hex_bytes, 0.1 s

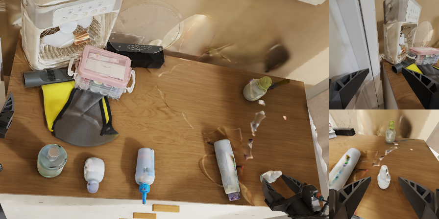R 632 835 200, -18 59 79, 97 0 22, 67. L -118 774 333, 22 29 93, 97 3 -24, 90. Camera 873, 32 87 39, 94 -34 0

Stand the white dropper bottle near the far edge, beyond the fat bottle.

8007FC84B800800800401800800800800800800000
